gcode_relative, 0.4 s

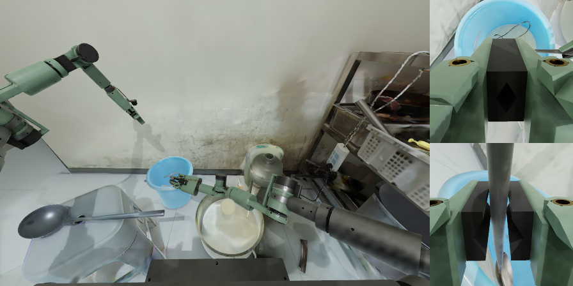R 677 265 397, 46 86 -22, 83 -33 44, 10. L 795 402 744, 24 -31 -92, -81 -59 -2, 0. Base. Camera 102 -3 1082, 81 1 -58, -1 -100 -2

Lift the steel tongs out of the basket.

T1 G91 G1 X-0.1 Y0.9 Z-9.1 A-0.2 B-0.1 C0.1 S0.0
T2 G91 G1 X0.1 Y0.1 Z1.4
